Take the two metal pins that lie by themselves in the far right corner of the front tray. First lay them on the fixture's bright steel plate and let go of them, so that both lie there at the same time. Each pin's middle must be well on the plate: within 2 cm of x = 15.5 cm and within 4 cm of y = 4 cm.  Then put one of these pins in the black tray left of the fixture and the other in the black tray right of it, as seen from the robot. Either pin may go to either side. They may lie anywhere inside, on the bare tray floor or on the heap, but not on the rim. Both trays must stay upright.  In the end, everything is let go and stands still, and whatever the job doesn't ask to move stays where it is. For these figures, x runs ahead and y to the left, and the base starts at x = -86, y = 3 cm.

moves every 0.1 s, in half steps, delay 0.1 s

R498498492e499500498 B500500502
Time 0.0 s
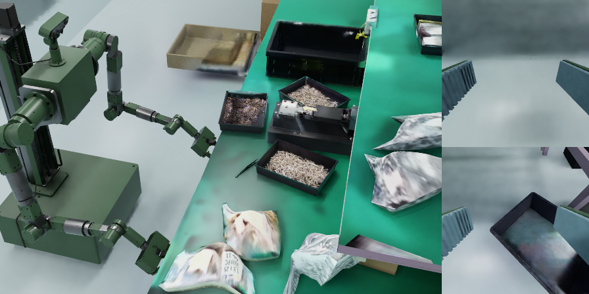C539 R458927590573564476470498405086e325898626 L500948788572567479471500404086e370901833 E500521

R491500476496502499500e489500491
R484494446491508496500e482498480
R476484415486512494500e475496472
R468472390481514491500e469494463
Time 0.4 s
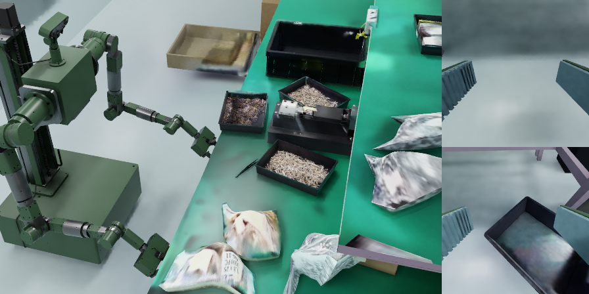C539 R457924583574561471466496406086e324898623 L500948788572567479471500404086e370901833 E500521

R460460370478514488500e461492453
R453444351473516487500e457486446
R443422337468518484500e453482439
R434398330463516481500e445476433
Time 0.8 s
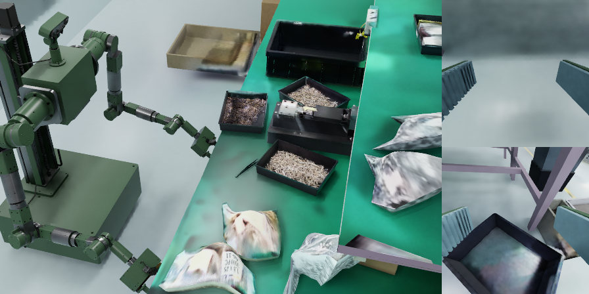C539 R450912552575545452454485413086e316895613 L500948788572567479471500404086e370901833 E500521

R425374328457514481500e441468425
R419348334453512480500e436460421
R416324352450508477500e436452421
R415298372446504478500e433442417
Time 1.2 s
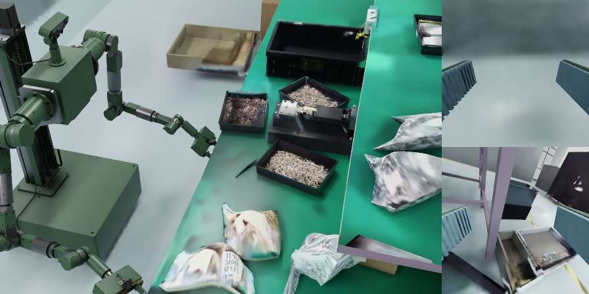C539 R434880516574513434441468426086e305888597 L500948788572567479471500404086e370901833 E500521

R417278399440500480500e432430416
R423264435437494483500e433420419
R432254474433486486500e436410421
R443254512434480488500e439400424
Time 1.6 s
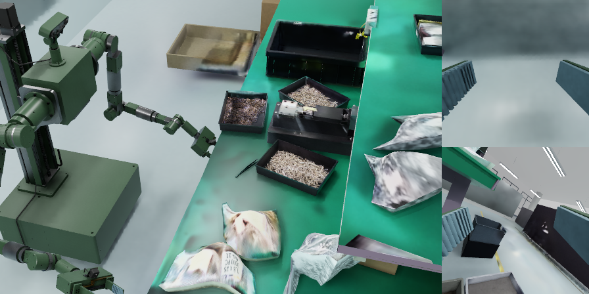C539 R416830497574471439434450444086e291872579 L500948788572567479471500404086e370901833 E500521

R454264551432476495500e444388429
R468278590429470500500e448378434
R482302624431466505500e456370440
R492330652431462512500e464364448
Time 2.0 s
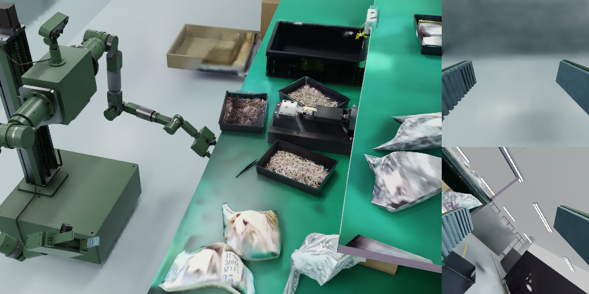C539 R407779510580444478440429463086e280849565 L500948788572567479471500404086e370900833 E500521

R500366673430460518500e475358455
R504402688430458524500e483354463
R507442691432458532500e492350473
R504476688434460538500e501350483
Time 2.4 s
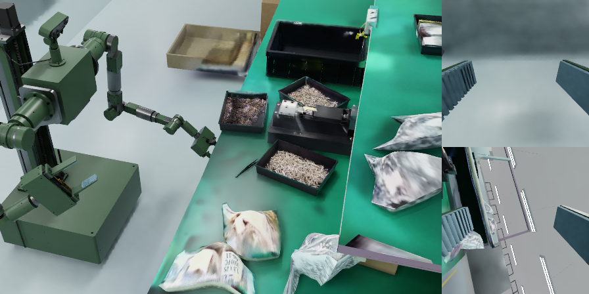C539 R405751549585458531459409489086e275819556 L500948788572567479471500404086e370900833 E500521

R500504681436462544500e512352490
R495528662436464545500e521354500
R485550644439466549500e529358508
R477560623442472550500e536368517
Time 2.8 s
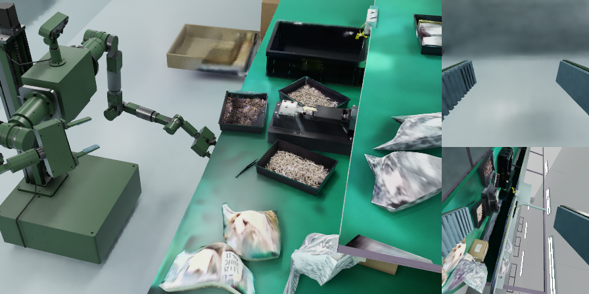C539 R403752586577508564487405527086e277788554 L500948788572567479471500404086e370900833 E500521

R471568600442476550500e542374523
R466568578444478550500e548382528
R463564561445482547500e553390533
R460558543446484545500e554402536
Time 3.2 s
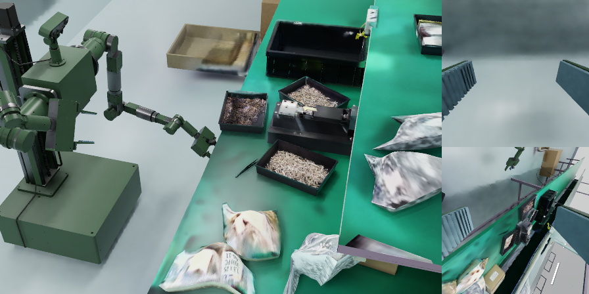C539 R396765606552560560511425565086e286763559 L500948788572567479471500404086e370900833 E500521

R460548528450488542500e557410540
R462538519453492539500e555420540
R465528510454492536500e555430540
R470520504459494533500e553440539
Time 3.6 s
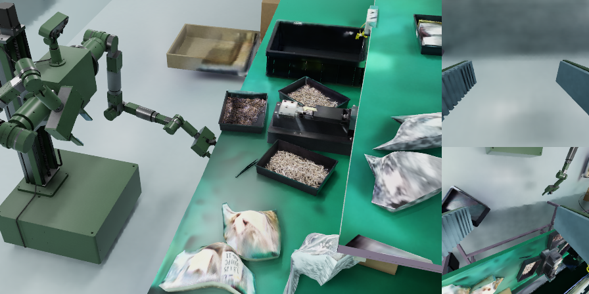C539 R387774612525590535523459588086e296745567 L500948788572567479471500404086e370900833 E500521

R473514501464496527500e546450537
R477510498467496522500e539460533
R483506499474496518500e535468527
R489502497479498514500e529476523
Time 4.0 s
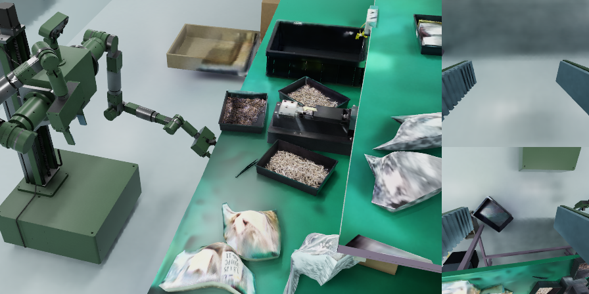C539 R381776613507599511525488596086e305734575 L500948788572567479471500404086e370900833 E500521

R493502496486500510500e521484517
R495504497493500506500e513492509
R499504498e507496504
R502504499
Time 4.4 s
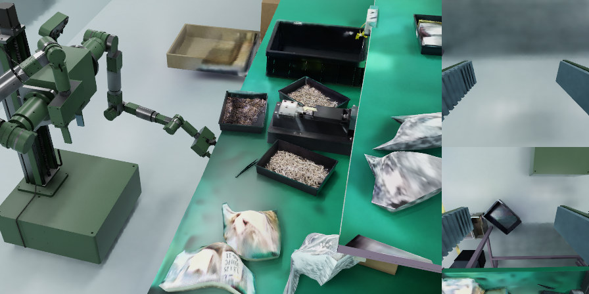C539 R379775612502600502525498597086e308731578 L500948788572567479471500404086e370900833 E500521

R502504499
R501506498
R501506498
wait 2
B505500506
B510500511
B515501516
B518501519
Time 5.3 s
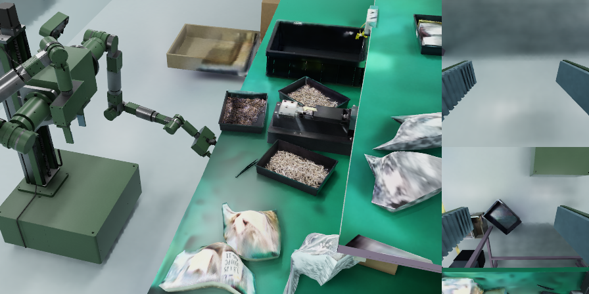C539 R381776613501600502524498597086e311731578 L501948789572567479472500404086e370900833 E500521

B519501520
B519501520
B519501520
B519502520
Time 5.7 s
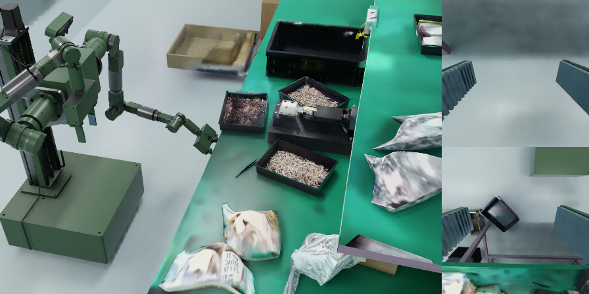C539 R391776614501600502520498598086e322731576 L503948795572567482476500403086e371900834 E500521

B519502521
B519502521
B519502521
B519502520
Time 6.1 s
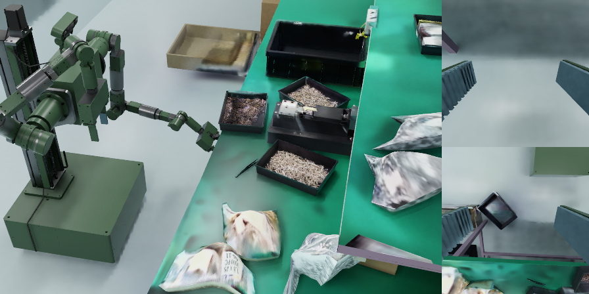C539 R401776616501600502517498599086e333731575 L506948801573567485479500402086e372900835 E500521

B519502520
B519502520
B519502520
B519502521
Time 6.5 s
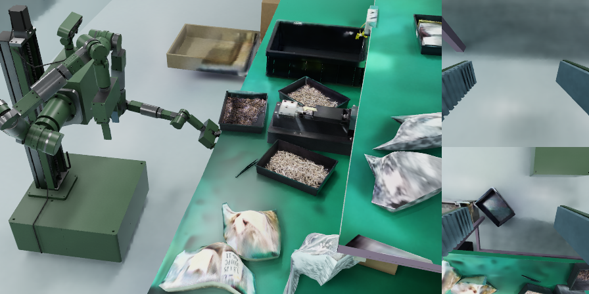C539 R410776618501600502513498599086e344731575 L508948807574567488483500401086e373900836 E500521

B519502521
B520502520
B520501520
B520501520
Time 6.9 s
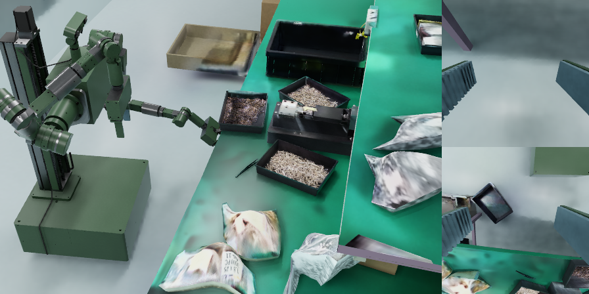C539 R420776621501600502509498600086e355731575 L510948813574567491487500401086e374900837 E500521

B519501521
B519502521
B519502521
B519502520
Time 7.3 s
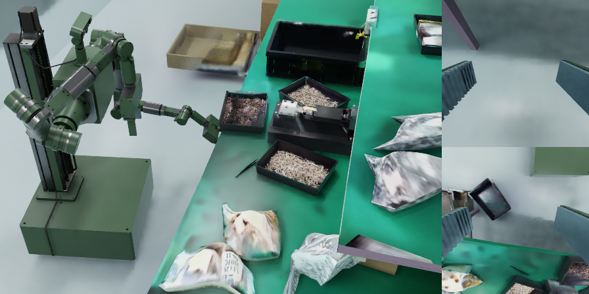C539 R429776623501600502505498600086e367731575 L512948819574567494491500400086e375900838 E500521

B519502520
B519502520
B519502520
B520502521
